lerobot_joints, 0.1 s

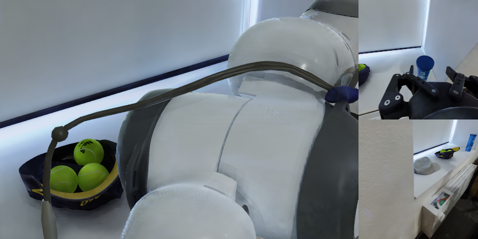R joints -36 38 -13 -88 95 140 68, 651 -538 272, 88 -7 -46, -8 -100 0, 88. Camera -123 -2 919, 73 -24 -64, -32 -95 0
{"j1.pos": -35.6, "j2.pos": 37.6, "j3.pos": -12.7, "j4.pos": -87.9, "j5.pos": 94.9, "j6.pos": 140.3, "j7.pos": 68.3, "grip.pos": 100}

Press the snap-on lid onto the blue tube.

{"j1.pos": -35.4, "j2.pos": 38.2, "j3.pos": -12.7, "j4.pos": -87.3, "j5.pos": 94.8, "j6.pos": 140.7, "j7.pos": 68.4, "grip.pos": 100}
